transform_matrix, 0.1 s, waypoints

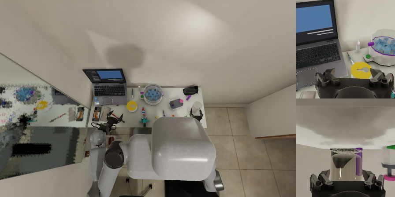R 399 -401 67, 99 0 -12, 0 100 1, 81. L 300 322 250, 79 -23 -56, -28 -96 0, 89. Camera 29 41 1296, 36 2 -93, 2 -100 -2
right matrix: -0.119 0.004 0.993 0.399 0.006 1.000 -0.004 -0.401 -0.993 0.006 -0.119 0.067; gripper: 0.081
left matrix: 0.539 -0.283 0.793 0.300 -0.159 -0.959 -0.234 0.322 0.827 0.000 -0.562 0.250; gripper: 0.089

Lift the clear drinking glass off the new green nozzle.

right matrix: -0.125 0.003 0.992 0.399 0.014 1.000 -0.001 -0.401 -0.992 0.014 -0.125 0.059; gripper: 0.089
